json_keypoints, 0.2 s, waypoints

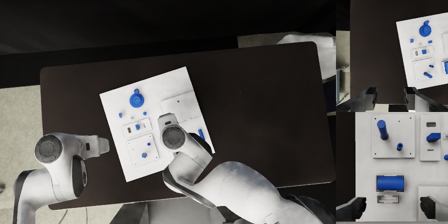R 412 1 92, -2 -1 -100, 98 22 -2, 76. L 410 310 253, -2 -1 -100, 3 -100 1, 37. Camera 402 23 1285, 10 -1 -99, -10 -99 0
{"right": {"points": [413.5, 2.4, 212.1, 364.7, -9.3, 93.0, 458.6, 11.9, 91.4]}, "left": {"points": [412.8, 311.6, 373.1, 410.9, 281.9, 253.5, 409.0, 338.5, 252.9]}}

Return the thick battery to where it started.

{"right": {"points": [402.6, 10.5, 172.8, 354.8, 0.4, 52.8, 450.6, 20.9, 52.8]}, "left": {"points": [380.2, 346.6, 410.4, 380.5, 320.4, 290.0, 381.6, 376.0, 290.8]}}
